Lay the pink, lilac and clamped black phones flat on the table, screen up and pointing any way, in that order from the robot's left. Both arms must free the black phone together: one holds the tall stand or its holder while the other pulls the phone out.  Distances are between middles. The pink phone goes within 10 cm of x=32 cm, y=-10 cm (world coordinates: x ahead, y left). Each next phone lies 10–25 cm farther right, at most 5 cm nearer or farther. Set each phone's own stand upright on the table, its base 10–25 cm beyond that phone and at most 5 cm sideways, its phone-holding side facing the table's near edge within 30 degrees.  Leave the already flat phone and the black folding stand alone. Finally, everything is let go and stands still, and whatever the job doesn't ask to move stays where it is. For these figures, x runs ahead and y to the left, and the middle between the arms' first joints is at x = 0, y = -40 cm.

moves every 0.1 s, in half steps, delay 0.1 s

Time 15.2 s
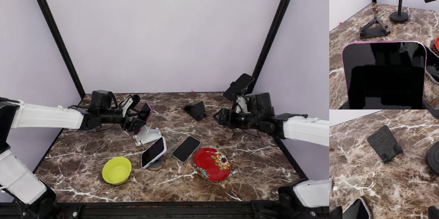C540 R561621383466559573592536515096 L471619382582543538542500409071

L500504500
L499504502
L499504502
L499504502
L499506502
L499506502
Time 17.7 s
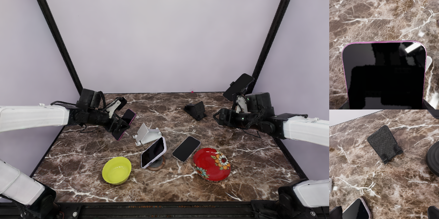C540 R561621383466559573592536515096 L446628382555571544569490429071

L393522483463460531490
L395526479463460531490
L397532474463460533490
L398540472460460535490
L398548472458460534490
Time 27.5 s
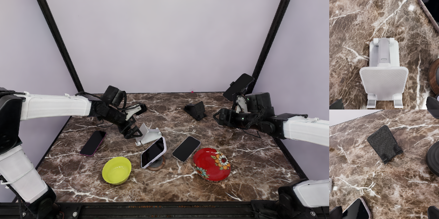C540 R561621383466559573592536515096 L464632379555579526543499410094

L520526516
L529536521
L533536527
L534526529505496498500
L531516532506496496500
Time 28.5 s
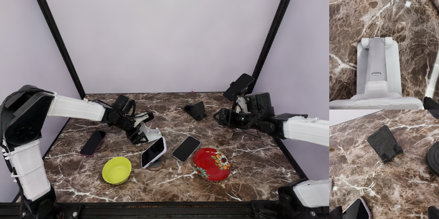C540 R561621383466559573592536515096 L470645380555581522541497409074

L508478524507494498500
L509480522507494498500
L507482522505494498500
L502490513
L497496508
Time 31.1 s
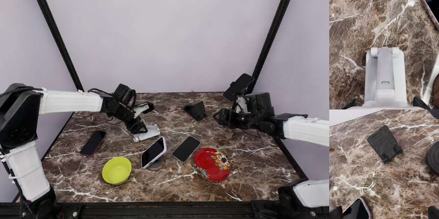C540 R561621383466559573592536515096 L471633383552582524544498410065

L508482503504502495490
L506498500
L505506498
L504506499
L504506499
L504506499
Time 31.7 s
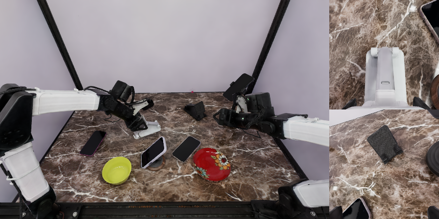C540 R561621383466559573592536515096 L471629383554580526544500410065

L502506501
L502506501
L502506501
L500506500
L500508500
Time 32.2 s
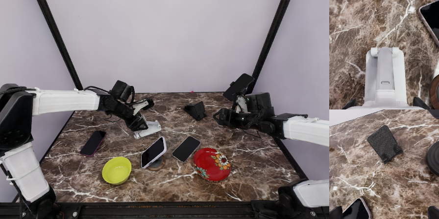C540 R561621383466559573592536515096 L472629383555579526543499410065

L500508500
L498508499
L490508505497496501490
L480506510497492501490
L454504522500482500490
L431502533500472500490
L410502544499464502490
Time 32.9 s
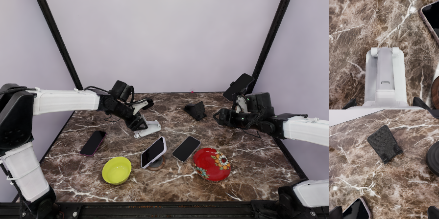C540 R561621383466559573592536515096 L470630385555579527545499411065

L400496543499458502490
L403486540501460503490
L403480540504458501490
L400480541504458501490
L401486539503458503490
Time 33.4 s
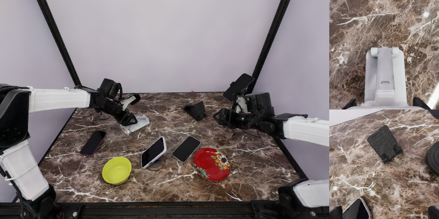C540 R561621383466559573592536515096 L454630395548579538564498424065

L399490538501456504490
L397492538501456504490
L401490535501456504490
L397490538502456505490
L399488540502456505490
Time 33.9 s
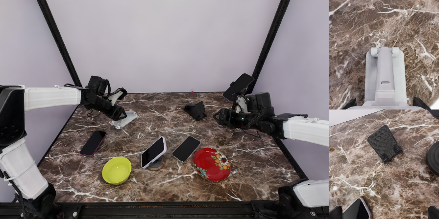C540 R561621383466559573592536515096 L438630402538580547580497440065

L400488541503456503490
L399490545505456504490
L400492549505454504490
L403494550505456504490
L404504555504456506490
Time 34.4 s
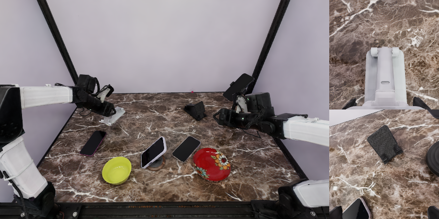C540 R561621383466559573592536515096 L423630408528580553590497458065

L402512554502454505490
L410516549502458505490
L419522541502462505490
L432522535504468506490
L444520531506472506490
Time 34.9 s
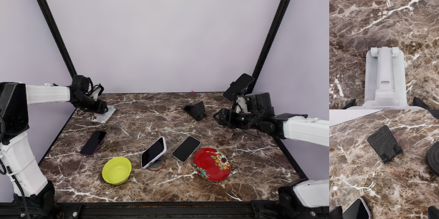C540 R561621383466559573592536515096 L409635416515581557598497478065

L452516527506476506490
L459514519506480506490
L466516513504484506490
L469518508502486505490
L471524504501488504490
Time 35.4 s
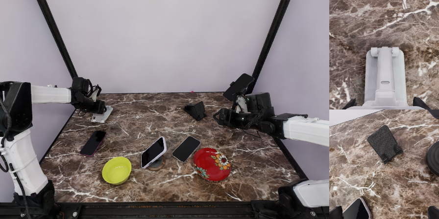C540 R561621383466559573592536515096 L406637419512579560599498484065

L473530499500488506490
L472532496498488506490
L473532492498488506490
L473528492498488506490
L474524491498488506490
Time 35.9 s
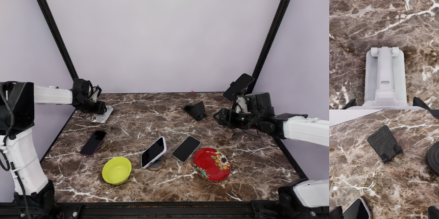C540 R561621383466559573592536515096 L406639420511579561599498484065

L474520491496488505490
L474518491496490505490
L474518491495490507490
L474518491495490507490
L478516490496490505490
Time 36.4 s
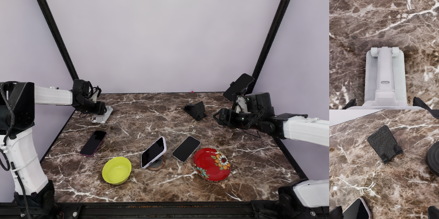C540 R561621383466559573592536515096 L405640420510579561599498486065

L484514490497494503490
L491508495
hold
hold
hold
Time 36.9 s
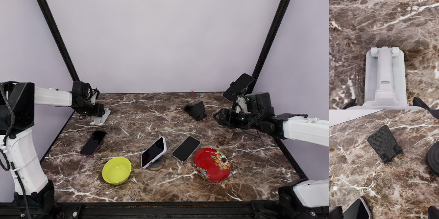C540 R561621383466559573592536515096 L402642419507580560599500489065

hold
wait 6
L502498501500500500517
L502498501500500500517
L502498501500500500516
hold
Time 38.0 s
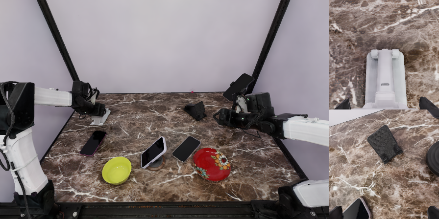C540 R561621383466559573592536515096 L402642420507579561599500489080

L502504494
L502504494
L502504494
L501496492
L501488490
L500466483
L499440480
L504410472503504499500
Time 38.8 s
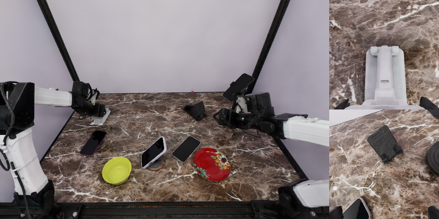C540 R561621383466559573592536515096 L402642418506581558599500489080

L508384467507506498500
L524386451510516497515
L539402438508524494515
L557436425506534494510
L568470412503542492500
